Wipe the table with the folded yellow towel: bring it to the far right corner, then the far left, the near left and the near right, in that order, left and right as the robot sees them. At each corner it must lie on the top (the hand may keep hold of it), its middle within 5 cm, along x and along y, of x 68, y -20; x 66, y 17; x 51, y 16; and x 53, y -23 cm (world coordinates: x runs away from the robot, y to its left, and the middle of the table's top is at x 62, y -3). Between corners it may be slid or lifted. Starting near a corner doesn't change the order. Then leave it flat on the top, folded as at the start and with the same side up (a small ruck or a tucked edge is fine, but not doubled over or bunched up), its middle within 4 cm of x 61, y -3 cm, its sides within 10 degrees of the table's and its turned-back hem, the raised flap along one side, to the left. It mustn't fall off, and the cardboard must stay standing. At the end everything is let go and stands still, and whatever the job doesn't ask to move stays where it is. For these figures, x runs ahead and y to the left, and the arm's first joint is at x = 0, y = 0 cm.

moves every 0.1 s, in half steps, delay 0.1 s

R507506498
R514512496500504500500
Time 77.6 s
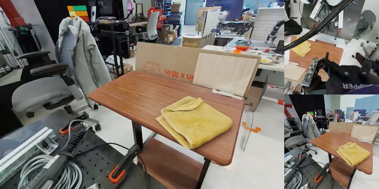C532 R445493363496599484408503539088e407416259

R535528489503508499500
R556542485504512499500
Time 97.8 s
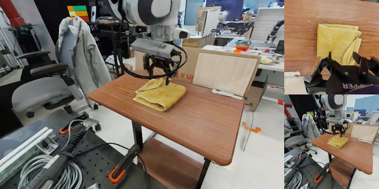C532 R516567379493600505418491556082e452437301

R466392463497502503506
R468420464
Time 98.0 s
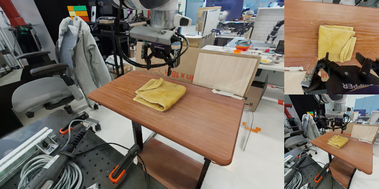C532 R514558378493600505418491557088e449433298

R473450468
R477470473
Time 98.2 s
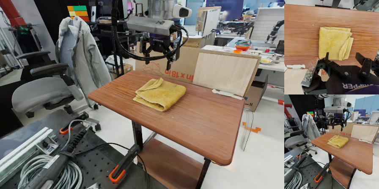C532 R514555377493600506418491557088e447431296

R481480476
R483482482
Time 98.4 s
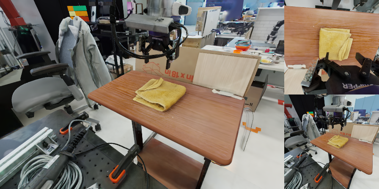C532 R513554376492600505418491557088e446430296

R486482485
R491484490
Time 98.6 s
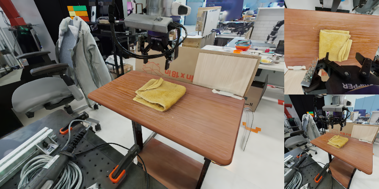C532 R512553375492600504419491557088e445430295

R496490494
R498496499
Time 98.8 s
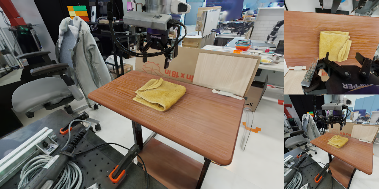C532 R511552374492600504419491557088e444429294

hold
R501504504
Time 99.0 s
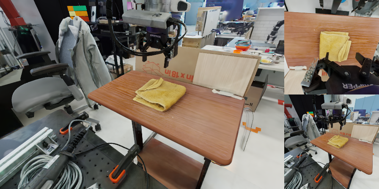C532 R511552374492600504419491557088e444429294

R501504504
R501504504
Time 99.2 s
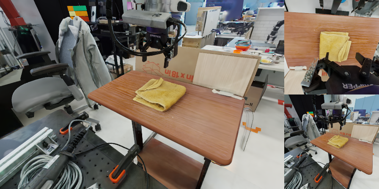C532 R511552374492600504419491557088e444429294

R501504504
R503504503
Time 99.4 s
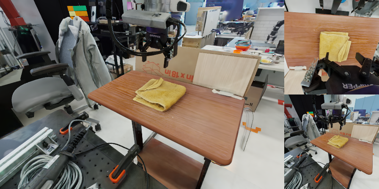C532 R511552374492600504419491557088e444429294

R503504503
R503504503
R503504503
R503504503
R503502503
R502502505
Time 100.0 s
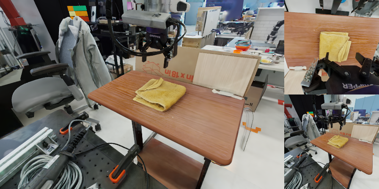C532 R511552374491600504419491557088e444429294

R502500505
R502500505
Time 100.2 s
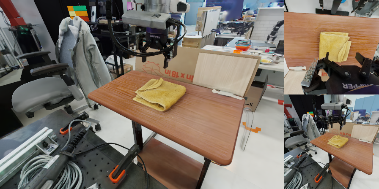C532 R511552374491600504419491557088e444429294

R502500505
R502500505
R502500505
R503500503
R503500503
hold
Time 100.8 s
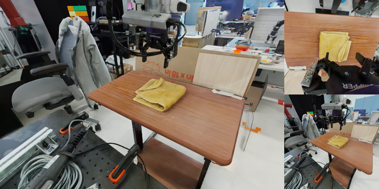C532 R511552374492600504419491557088e444429294

done
